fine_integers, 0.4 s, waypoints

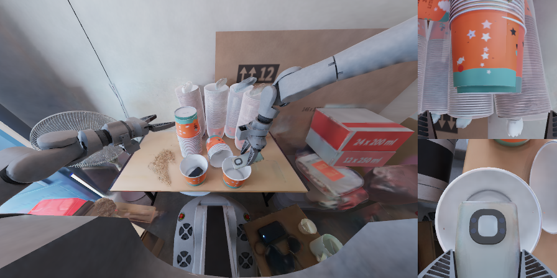R 291 -163 209, -2 12 -99, 99 17 0, 69. L 383 258 392, 84 -48 -26, 50 87 1, 119. Base. Camera -110 22 708, 74 2 -67, 1 -100 -1
29147,-16336,20917,-19616,-23353,-1182,6907,38322,25816,39221,4861,17851,-3552,11938,0,0,0

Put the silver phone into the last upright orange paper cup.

29744,-16127,21117,-19616,-23332,-1176,5952,38251,25905,39216,4932,17788,-3563,12000,0,0,7
